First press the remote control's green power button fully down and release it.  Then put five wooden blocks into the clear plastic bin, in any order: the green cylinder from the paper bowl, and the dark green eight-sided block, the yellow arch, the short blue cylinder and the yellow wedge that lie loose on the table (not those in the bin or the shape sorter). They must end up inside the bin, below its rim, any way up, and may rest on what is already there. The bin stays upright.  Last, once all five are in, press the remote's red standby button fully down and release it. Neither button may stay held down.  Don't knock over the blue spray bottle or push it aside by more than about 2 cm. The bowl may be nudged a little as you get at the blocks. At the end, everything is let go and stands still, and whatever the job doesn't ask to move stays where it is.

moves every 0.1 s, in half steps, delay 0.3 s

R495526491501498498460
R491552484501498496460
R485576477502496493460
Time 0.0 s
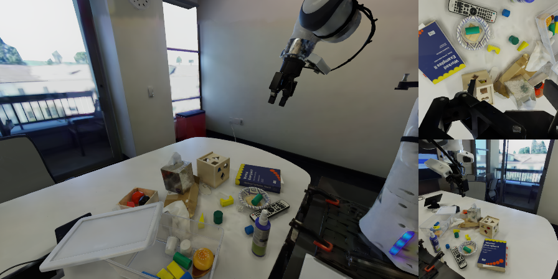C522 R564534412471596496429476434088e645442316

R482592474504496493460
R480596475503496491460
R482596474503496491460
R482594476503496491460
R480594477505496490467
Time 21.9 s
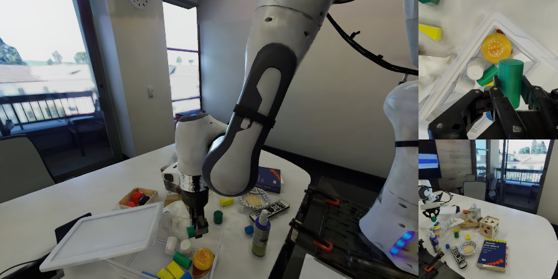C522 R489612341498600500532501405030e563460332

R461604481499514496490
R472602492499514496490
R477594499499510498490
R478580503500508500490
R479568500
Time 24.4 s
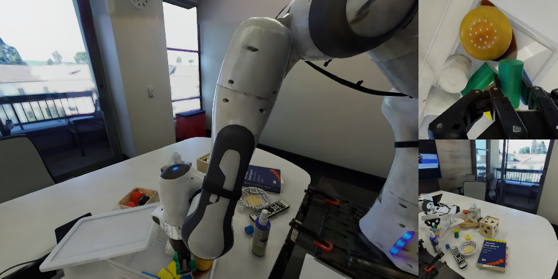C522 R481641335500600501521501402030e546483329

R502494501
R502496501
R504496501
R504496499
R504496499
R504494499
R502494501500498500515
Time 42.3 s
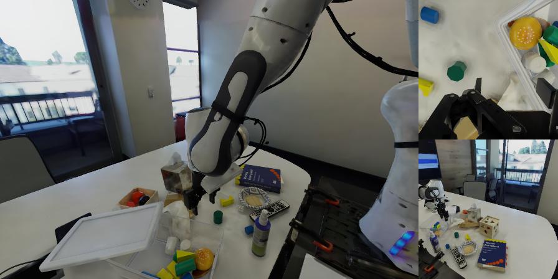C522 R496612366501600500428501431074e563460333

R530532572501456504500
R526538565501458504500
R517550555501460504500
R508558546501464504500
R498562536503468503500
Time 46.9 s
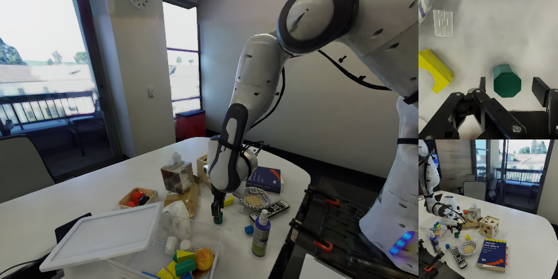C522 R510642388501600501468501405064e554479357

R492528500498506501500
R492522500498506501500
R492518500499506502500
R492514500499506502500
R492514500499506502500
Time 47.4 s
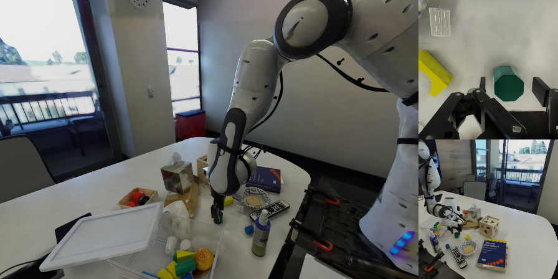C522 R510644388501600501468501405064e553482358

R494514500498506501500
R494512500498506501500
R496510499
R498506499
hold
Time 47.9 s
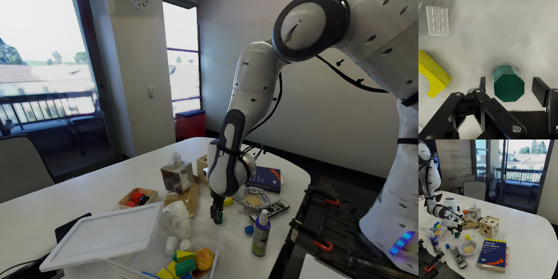C522 R509646388500600500467500406064e553483358

hold
hold
hold
hold
hold
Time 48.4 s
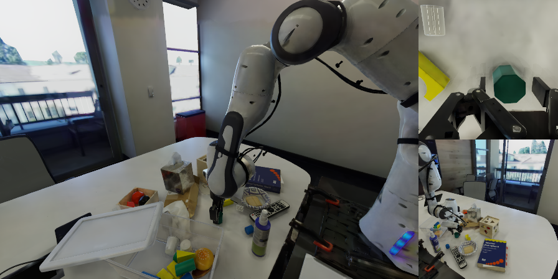C522 R509647388500600500465500406064e552484359

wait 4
R502496499500500500460
R502496499500500500460
R502496499500500500460
R502496499500500500460
R502496499500500500460
R502496499500500500462
R502496499500500500462
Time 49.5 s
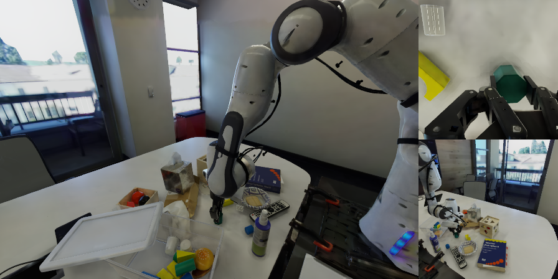C522 R509647388500600500465500406039e552484359

R502496499500500500462
R502496499
hold
hold
hold
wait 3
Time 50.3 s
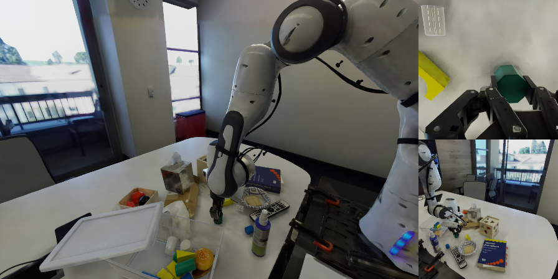C522 R509646388500600500465500406039e552483359

hold
R498474501
R498446501
R499406496496498501490
R501374489492498500490
R500356466488498502490
R499350448488496502490
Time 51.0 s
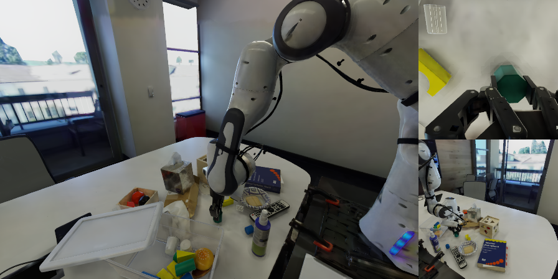C522 R508643388499600500465500406039e554480358

R494364418486496502490
R490382392486496502490
R488414386488498502490
R487440389490498501490
R486458398492498500490
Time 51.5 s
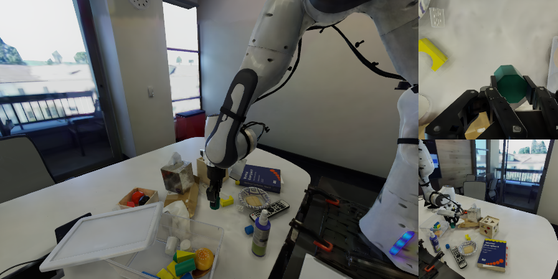C522 R505619382497600494466493406039e565463353

R490476432493500498490
R488484433493500498490
R483490430492500500490
R478490415492500500490
R481492432494500500490
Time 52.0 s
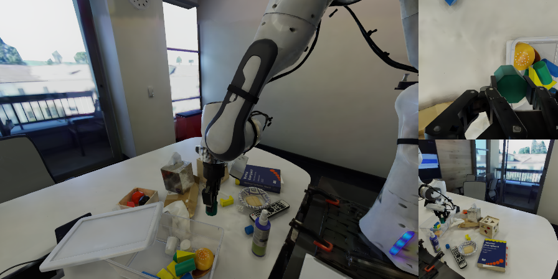C522 R502609362495599488468487406039e572455346

R478500429494500500490
R477508425494500502490
R474514416492500502490
R477516438
R476534441496502501490
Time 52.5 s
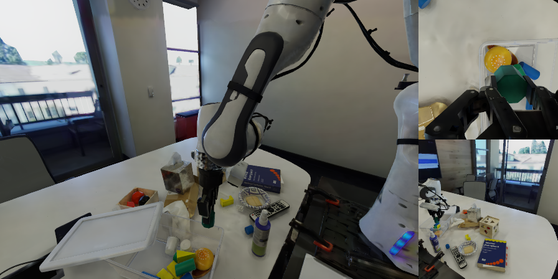C522 R499608348495598483469482407039e571454343

R471550440495502504490
R466564431495502504490
R469556447
R468570456494500502490
R466582464492500502490
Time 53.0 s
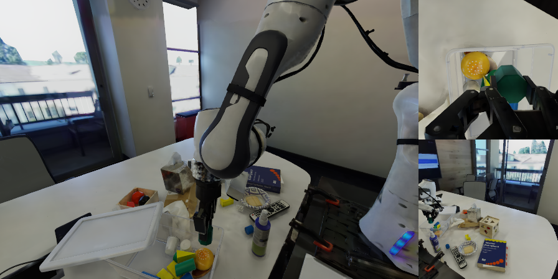C522 R497610336494598479469478407039e569456341

R464592465493500504490
R468604476491498505490
R471606486491498505490
R472598496491498505490
R473586500493500504490
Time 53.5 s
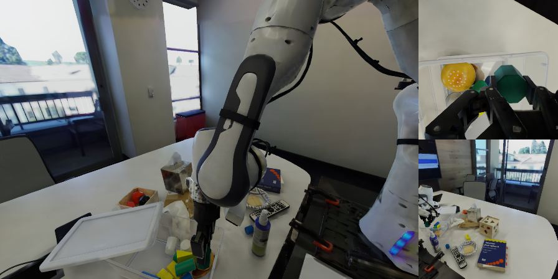C522 R496620328493597476469475408039e562463343

R473574500495500506490
R474562497
R475552495
R477542494
R478538496
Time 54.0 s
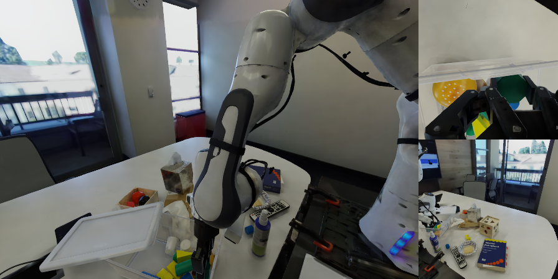C522 R495634327492596473470472409039e554474349

R481538500
R483538499
R484540501
R485538500
R484532501
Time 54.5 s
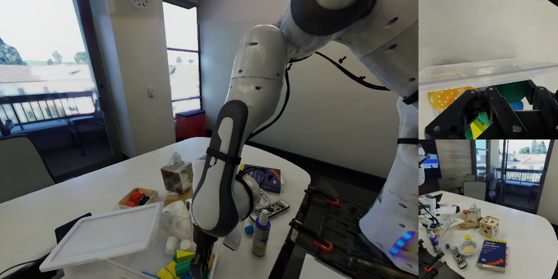C522 R494638326492596473470472409039e552479350

R485526500
R485522500
R485520500
R485518500
R487518500
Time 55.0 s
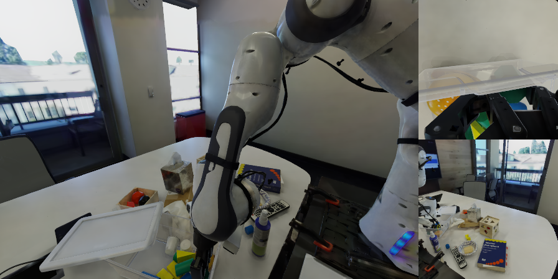C522 R494641326492596473469472409039e550481351

R491514499
R496508499
hold
hold
R500496500
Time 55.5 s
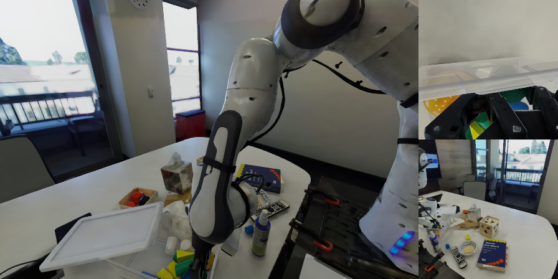C522 R492643326491596472471471409039e549484352

R502496499
R502496501
R502496501
R502496501
R502496501
R502496501
R502496501
R502496501499500498514
R502496501499500498514
R502496501499500498514
R502496501499500498508
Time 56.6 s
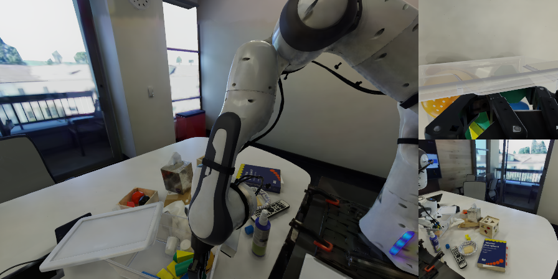C522 R492644326491596472471471409039e549485352

R507470508
R511446515
R517408528503492497500
R522378537506484498500
R531366560510478499500
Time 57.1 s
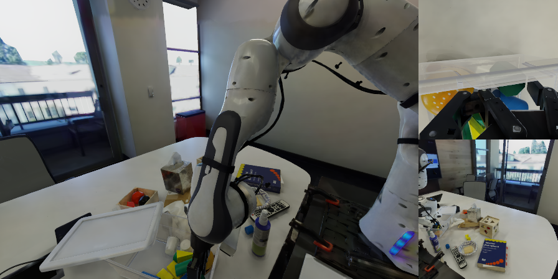C522 R491642327490596472471471409053e550483352

R541364580514472498500
R546394590514472498500
R547420592513476496500
R545444587511478497500
R535470560508482498500
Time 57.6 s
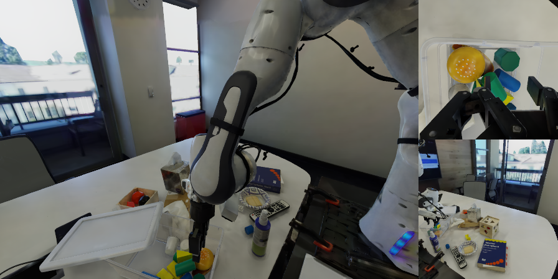C522 R493622336492597475480474406053e560467349

R529482562506482498500
R527488569506480500500
R529488583508480500500
R522490564506484500500
R523492568506484498500
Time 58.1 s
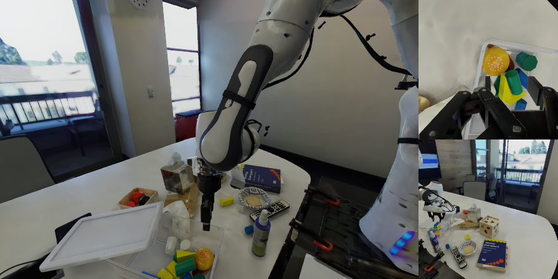C522 R499613352496598480492480402053e569458349

R522496571508480498500
R523500583508478500500
R516500566506484500500
R515504571506484500500
R515508575508482500500
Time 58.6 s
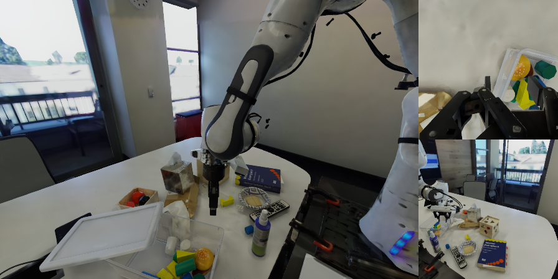C522 R504612367497599485501485401053e572457353

R514512586508478500500
R508512569506482498500
R507522571506482498500
R507530577506482500500
R508540588508480500500
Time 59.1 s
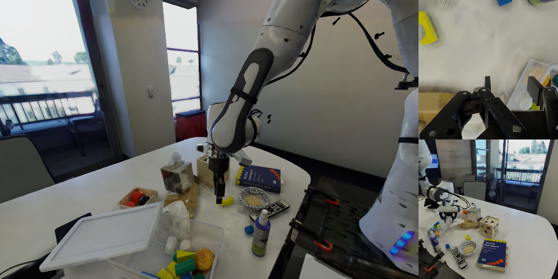C522 R509612379498599488509489401053e574457356

R503536570506484500500
R502544575506482500500
R501550577508480500500
R502556587509478501500
R497550572509484501500
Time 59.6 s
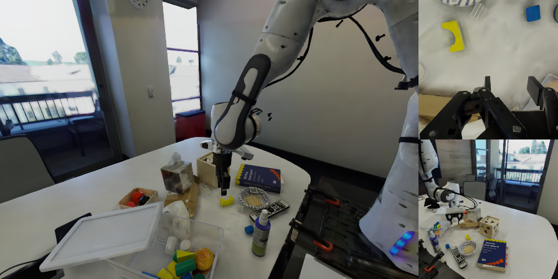C522 R513614392500600491518492402053e574459360

R495556564509484501500
R492556557509484501500
R490556551507484502500
R489552547507486502500
R489546541507490502500
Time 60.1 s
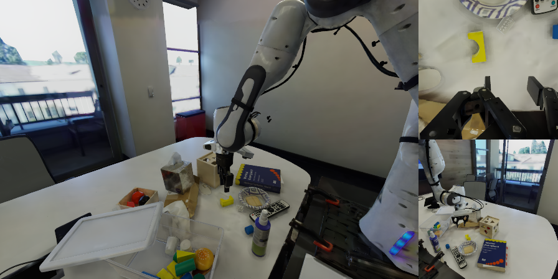C522 R517620403501600495526495404053e572464366

R488542535507490502500
R485540527505490503500
R486538523505490503500
R486538521505492503500
R487538521505492503500
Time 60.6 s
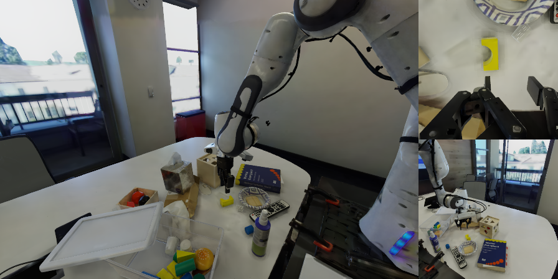C522 R518626408501600497531497405053e570468369

R487538521505492503500
R487536521505492503500
R487530519505494503500
R486524517505494503500
R488520514505496503500
